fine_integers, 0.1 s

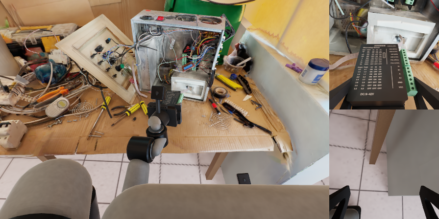R 297 -273 -253, 73 -15 -67, 0 -98 22, 89. L 494 33 63, 89 -37 -25, -33 -92 21, 70. Base. Camera 63 59 497, 68 0 -73, 1 -100 1
29684,-27268,-25337,26952,1307,11594,8888,49354,3286,6285,22144,-1950,16465,7014,0,0,0

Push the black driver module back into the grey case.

29671,-27284,-25327,26951,1312,11598,8887,49571,3460,8004,20992,-1054,16049,5028,0,-19,-3
